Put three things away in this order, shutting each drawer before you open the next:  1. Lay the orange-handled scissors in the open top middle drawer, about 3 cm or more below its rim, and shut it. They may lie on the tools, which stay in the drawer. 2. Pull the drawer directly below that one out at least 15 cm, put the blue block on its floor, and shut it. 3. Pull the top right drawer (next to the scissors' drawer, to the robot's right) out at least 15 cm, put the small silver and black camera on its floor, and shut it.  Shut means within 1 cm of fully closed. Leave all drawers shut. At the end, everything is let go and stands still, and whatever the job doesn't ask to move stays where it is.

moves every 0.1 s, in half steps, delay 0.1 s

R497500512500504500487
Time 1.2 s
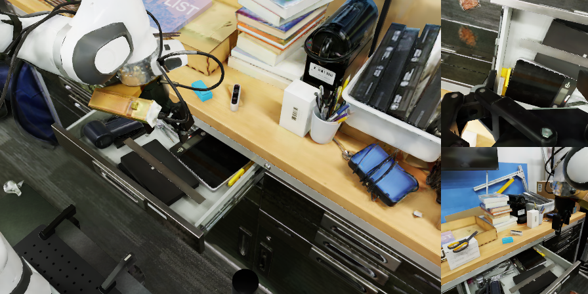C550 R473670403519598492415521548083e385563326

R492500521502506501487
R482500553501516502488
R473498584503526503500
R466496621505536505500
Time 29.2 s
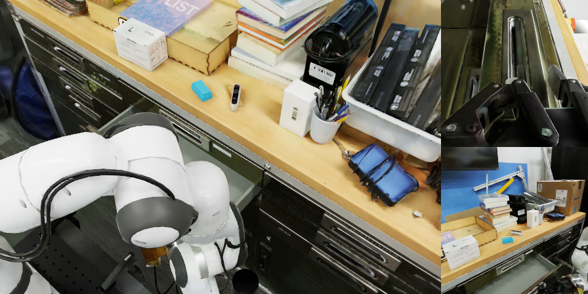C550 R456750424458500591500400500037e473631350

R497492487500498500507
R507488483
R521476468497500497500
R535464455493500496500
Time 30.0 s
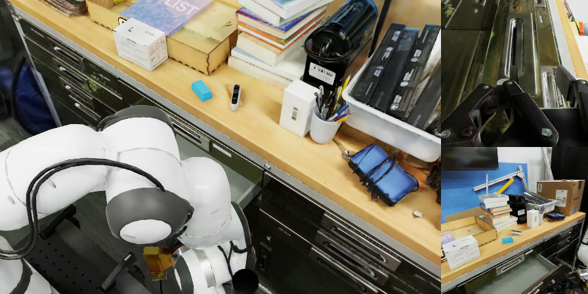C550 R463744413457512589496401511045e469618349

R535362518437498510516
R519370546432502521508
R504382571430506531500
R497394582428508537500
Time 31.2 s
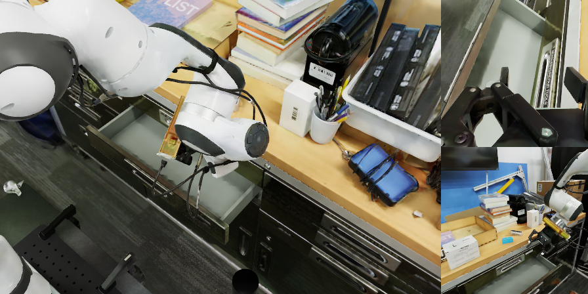C550 R474701443449566555543465583062e432576362

R553436603441554513500
R558442600444560508500
R561448597448564501500
R562452593451566497500
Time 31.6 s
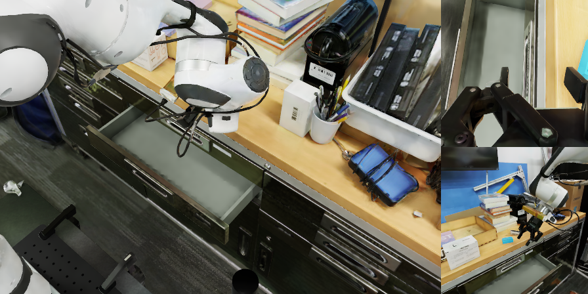C550 R482694455460578547563487576062e428575365

R558458586458560495500
R551462580462556496500
R541474563472544497500
R534486550480534499500
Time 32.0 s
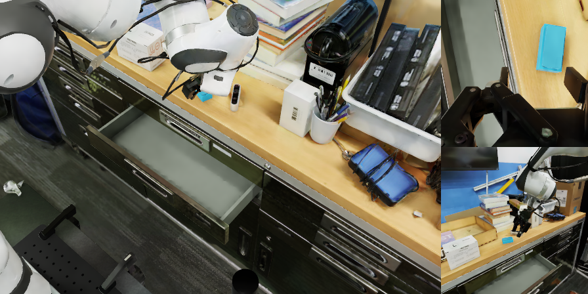C550 R488687465475589539581497558062e425575368

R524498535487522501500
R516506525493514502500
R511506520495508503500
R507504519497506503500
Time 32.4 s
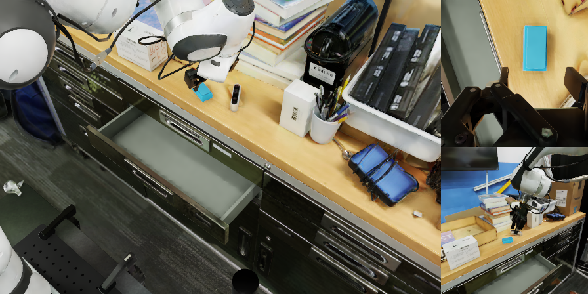C550 R491687467479591537585499552062e425576370

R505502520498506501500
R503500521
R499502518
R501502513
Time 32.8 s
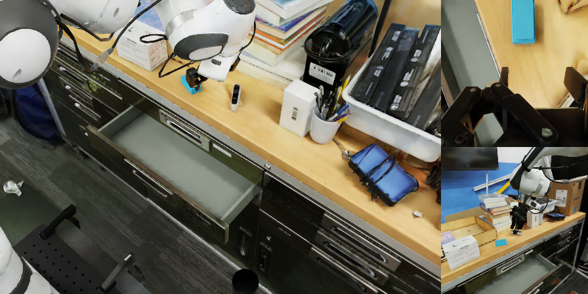C550 R491687468479591536586500550062e425576371

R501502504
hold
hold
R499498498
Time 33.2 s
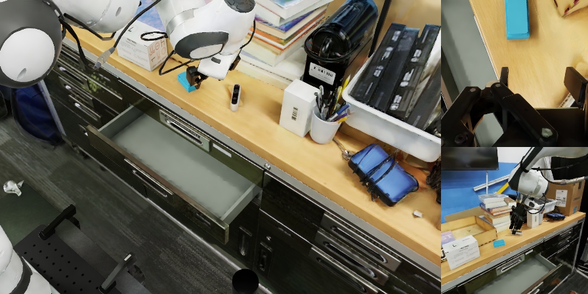C550 R492687469479591536587500550062e426577372

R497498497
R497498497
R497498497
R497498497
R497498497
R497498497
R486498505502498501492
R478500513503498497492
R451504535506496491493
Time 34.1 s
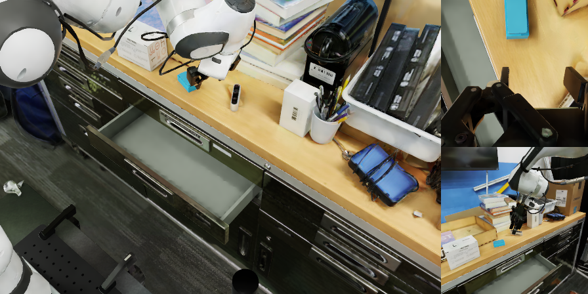C550 R491687470479591536587500550053e425577373

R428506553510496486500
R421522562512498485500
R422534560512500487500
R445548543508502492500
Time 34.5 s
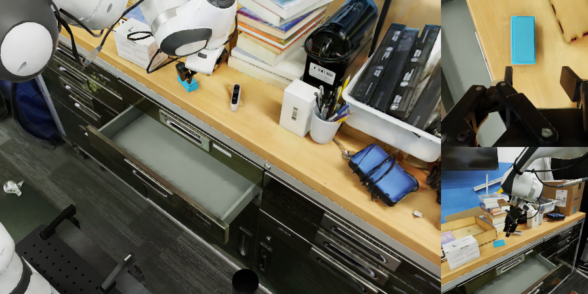C550 R480690480484591539584492553054e423577375

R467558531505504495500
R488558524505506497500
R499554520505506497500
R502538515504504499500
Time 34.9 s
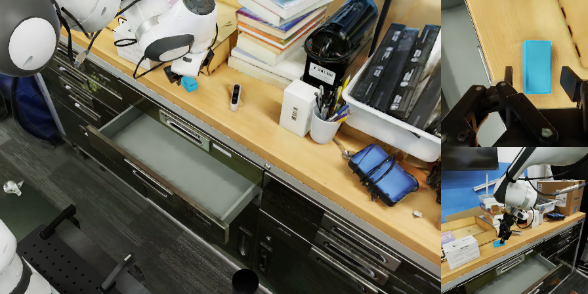C550 R477698483485591539585491553054e422579378

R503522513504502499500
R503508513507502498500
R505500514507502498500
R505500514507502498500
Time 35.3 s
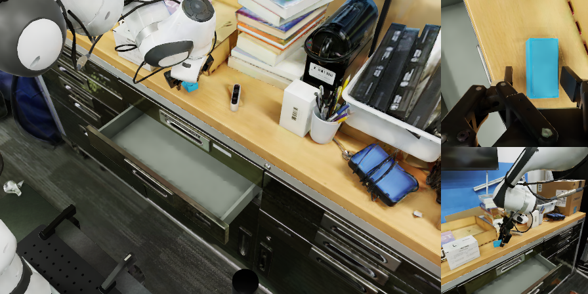C550 R477700483485591539585491552054e423580379

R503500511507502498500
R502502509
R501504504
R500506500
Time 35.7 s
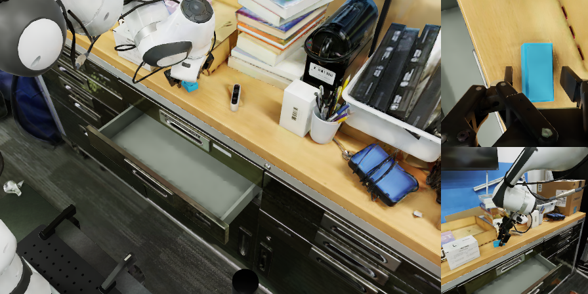C550 R477699485487590542585489551054e423580379

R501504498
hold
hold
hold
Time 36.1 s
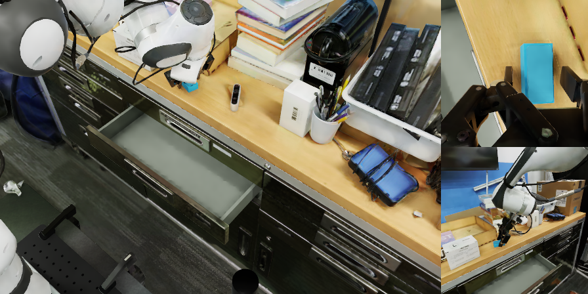C550 R477700485487590542585489551054e423580380

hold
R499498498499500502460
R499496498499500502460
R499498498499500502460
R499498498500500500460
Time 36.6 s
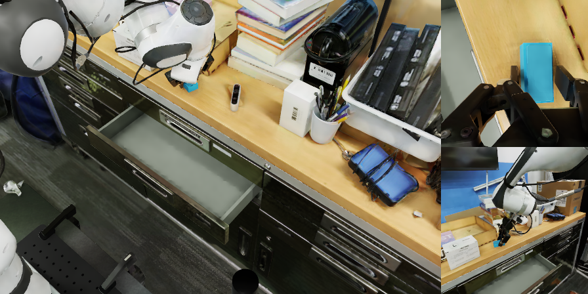C550 R477700485487590542585489551034e423580380

R498498499500500500466
R496498499500500500467
R499484498500498500467
R499472498500498500467
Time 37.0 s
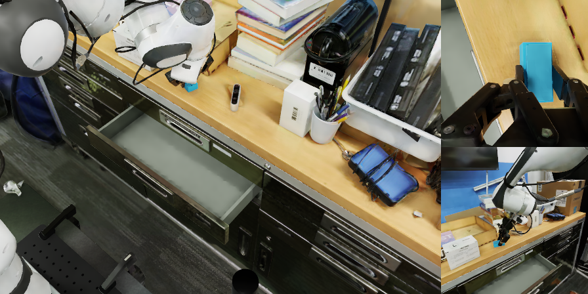C550 R477699485487590542585489551033e423580379

R499450479498496501490
R498432462498492501490
R495446416495482503490
R494468376493474502490
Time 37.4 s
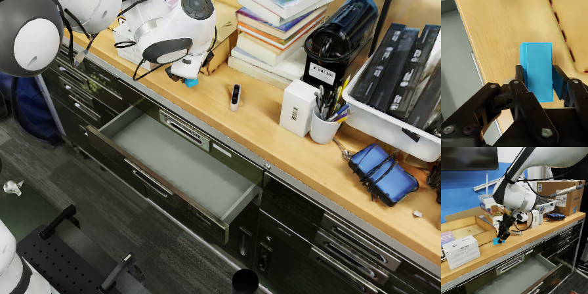C550 R478693482485589543583488554033e422577375

R492496336493468504490
R489516315493464504490
R490538313493464504490
R488552319495464505490
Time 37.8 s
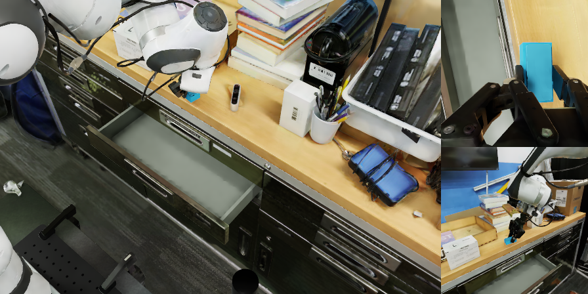C550 R479696457478590537573491568033e422573367

R495584348497470505490
R502612374497476503490
R513642412499484504490
R524664442498490501490
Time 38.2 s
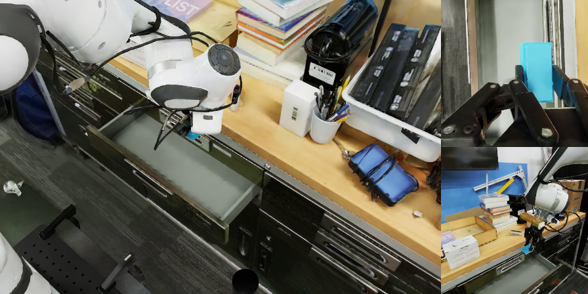C550 R479709439472590533565493576033e425574365

R539684463
R546694475
R552690485
R554684490
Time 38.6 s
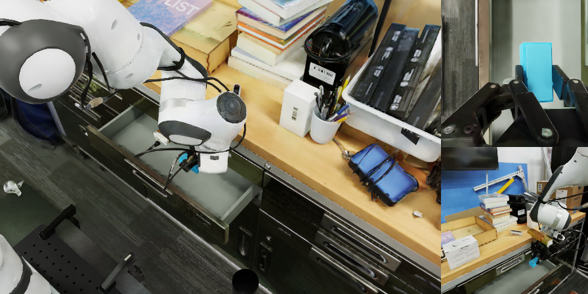C550 R482734432471590531564494577033e437584372

R548656498
R540630506
R532596513
R524570517
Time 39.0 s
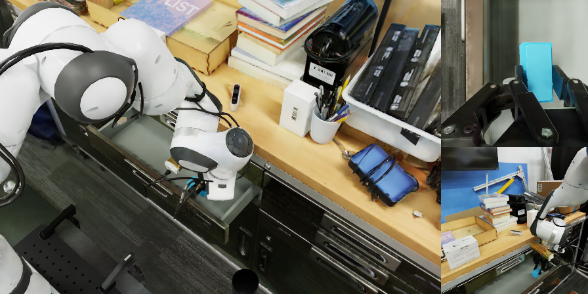C550 R486754429470590531563495577033e447597378

R523542516
R519524513
R517514507
R515510504
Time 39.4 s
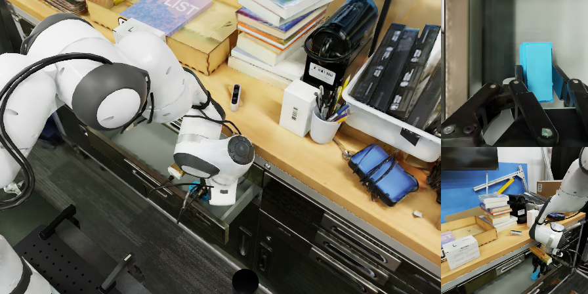C550 R486759431470590531563494577033e450602379

R515510504
R514510504
R512510503
R508508502
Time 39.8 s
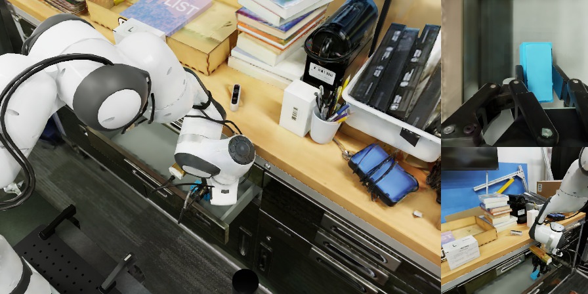C550 R488759431471590532563493577033e450603379

R504506501
hold
hold
hold
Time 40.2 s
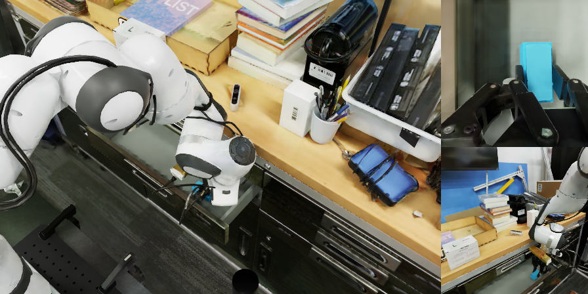C550 R488760431471591532563493577033e451604380

hold
hold
R500496500500500500514
R501496498500500500513
R501496498500500500513
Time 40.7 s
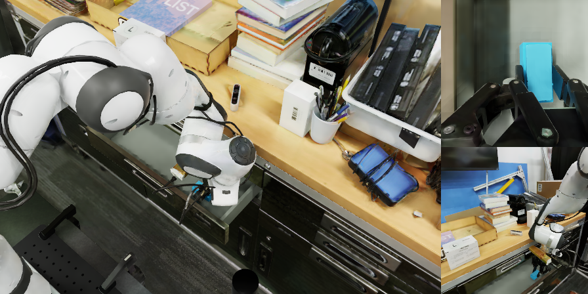C550 R489760431472591532563493577037e451604380

R499496498500500500509
R498486499501502502500
R498476499503504503500
R496444499509510505500
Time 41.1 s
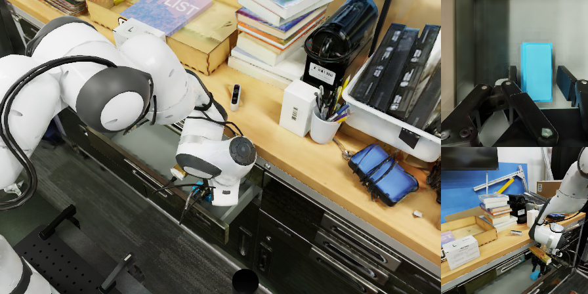C550 R489760431472590532564493577046e451603379

R492412498514514508500
R482388481520518510464
R470374463524522511464
R455394428527528507466
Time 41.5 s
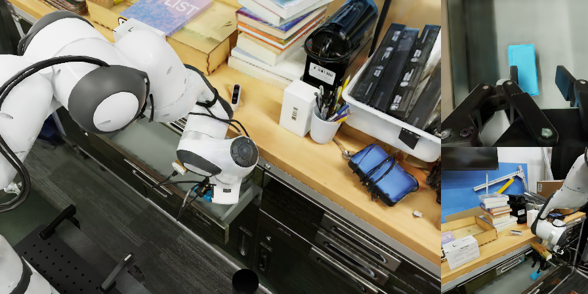C550 R491748431475586544573486567030e449595371

R440416399526532503475
R428444373525536500484
R425462360523538498492
R433484372519532497500
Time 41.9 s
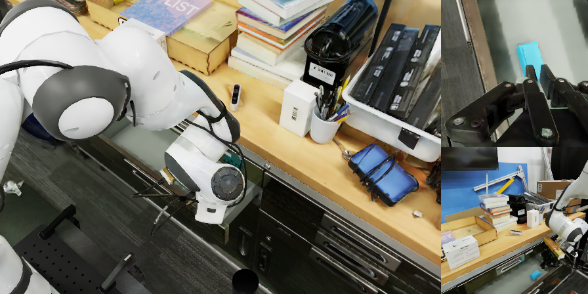C550 R485742414487579559584478549009e447587360

R440500393516526496500
R453532429513516497500
R462558457511508499500
R482564489508502502500
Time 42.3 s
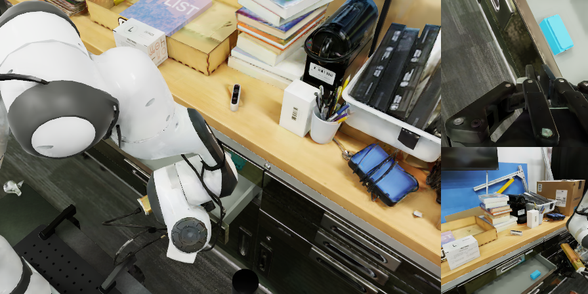C550 R480745402495577564588473540009e449586354

R501564511505500503500
R519544528
R533528540
R536514545
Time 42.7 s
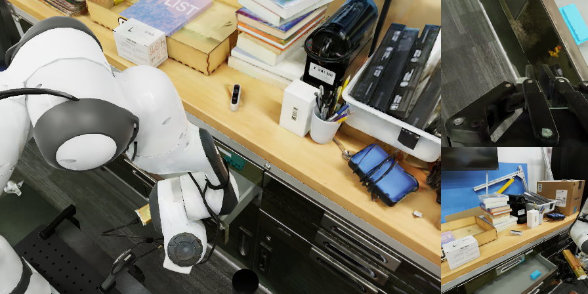C550 R481752404494576565588473540009e454591355

R533506546502500499500
R540504546503500490500
R553502549504502478500
R568500555505500466500
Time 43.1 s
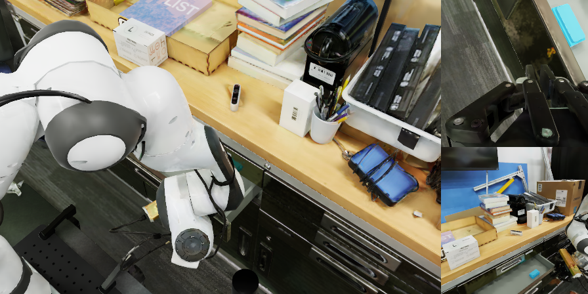C550 R485753409499575566586467539009e455593357

R580498557505498458500
R598498561506496448500
R611498565506496438500
R621498567508496432500
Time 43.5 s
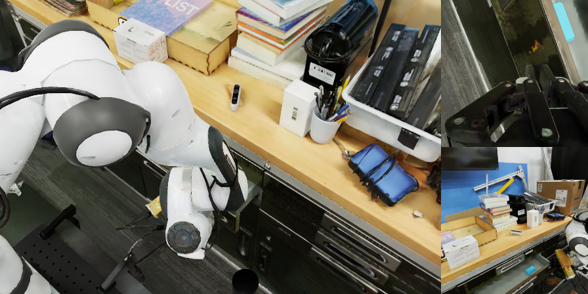C550 R494752415514573567576449540009e455596360

R627498569510496430500
R620498569510496440500
R612500567507496450500
R590500557505496466500
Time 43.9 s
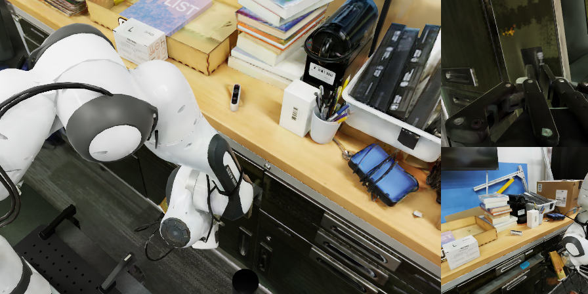C550 R509752425534562570555426539009e457600365

R569500552504498478500
R548500536503498488500
R533500523504500493500
R524502512
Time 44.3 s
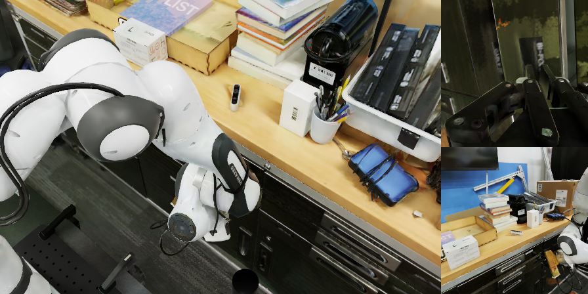C550 R514751429537560571551423539009e458603367

R519502507
R517502507
R514500508
R514500510
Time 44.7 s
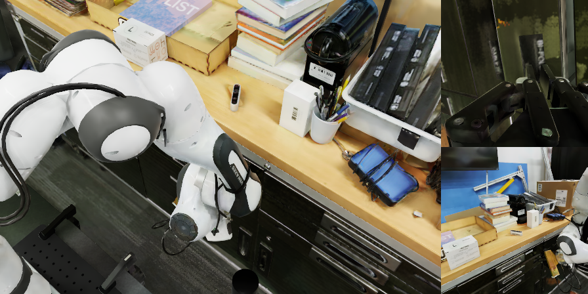C550 R515752429538559571550422538009e458604368

R510500509
R507500506
R503500503
hold
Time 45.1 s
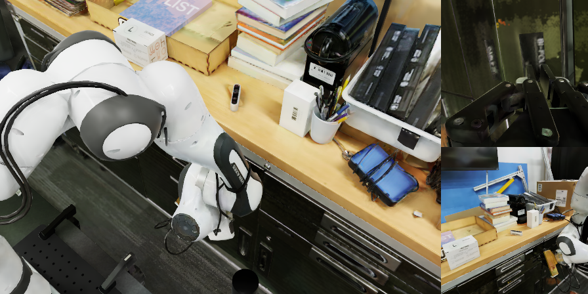C550 R516752430538558572549421538009e458604369

hold
hold
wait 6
R497496487500502500540
R498492477503504497540
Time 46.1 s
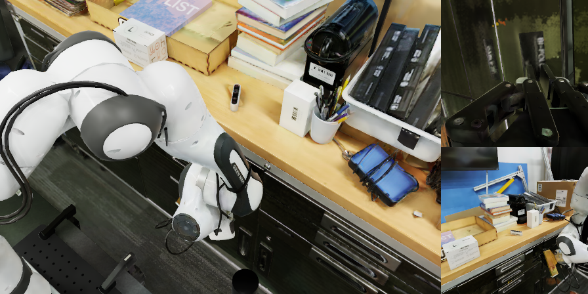C550 R517752430538558572549421538011e458605368

R503478449508510492538
R510466424512514485530
R528450396515518475522
R540438374516522469513
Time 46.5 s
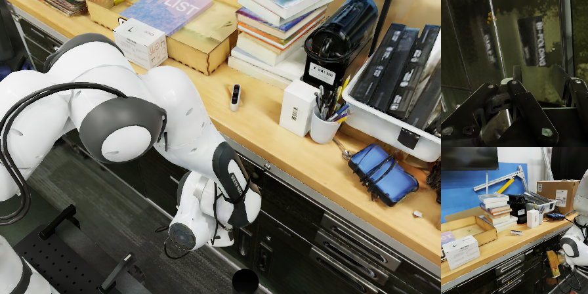C550 R520750423546552572547417529044e459604365

R559432373517520467505
R574430379515518467500
R588432393513514466500
R597436408511510466500
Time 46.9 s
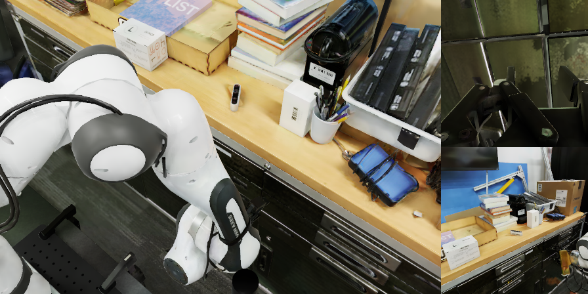C550 R536740402564533569533407514049e462604356

R603442418511508466500
R607450423511506466500
R611460424511504466500
R614468423511504466500
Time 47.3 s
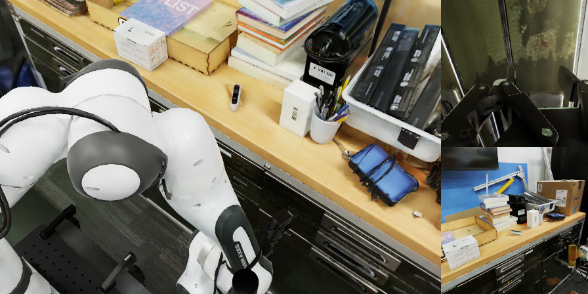C550 R554730388573516566517402506049e465606350

R603476430510502470500
R595482438510502472500
R569492458506500479500
R548500476504498485500
